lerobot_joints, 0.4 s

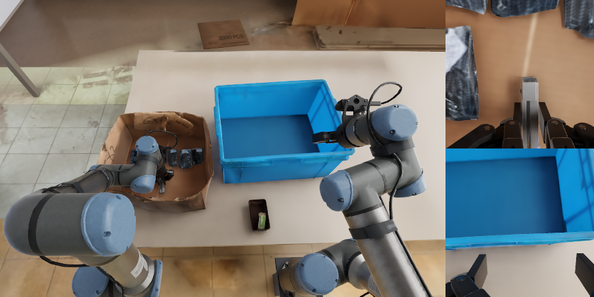R joints -71 -54 -112 -78 82 15, 370 -405 410, 46 1 -89, 1 -100 0, 87. L joints -91 -98 -132 -40 90 -8, 410 213 19, 0 1 -100, 11 -99 -1, 20. Camera -86 -33 1081, 54 -3 -84, -2 -100 2
{"right_j1.pos": -71.5, "right_j2.pos": -53.7, "right_j3.pos": -112.4, "right_j4.pos": -77.6, "right_j5.pos": 82.0, "right_j6.pos": 15.1, "right_grip.pos": 99, "left_j1.pos": -90.7, "left_j2.pos": -98.1, "left_j3.pos": -131.6, "left_j4.pos": -40.1, "left_j5.pos": 90.3, "left_j6.pos": -7.8, "left_grip.pos": 22}

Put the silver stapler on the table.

{"right_j1.pos": -71.5, "right_j2.pos": -53.7, "right_j3.pos": -112.4, "right_j4.pos": -77.6, "right_j5.pos": 82.0, "right_j6.pos": 15.1, "right_grip.pos": 100, "left_j1.pos": -90.7, "left_j2.pos": -96.5, "left_j3.pos": -130.9, "left_j4.pos": -42.4, "left_j5.pos": 90.3, "left_j6.pos": -7.8, "left_grip.pos": 0}
